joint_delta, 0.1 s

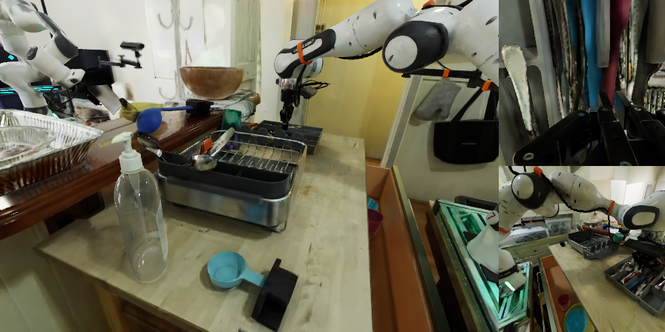R joints -19 53 -22 -62 20 115 -40, 665 -406 67, 3 0 -100, 1 100 0, 13. Camera 383 616 387, 36 -82 -45, -91 -42 3

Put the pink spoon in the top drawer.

R506508501495503513523499
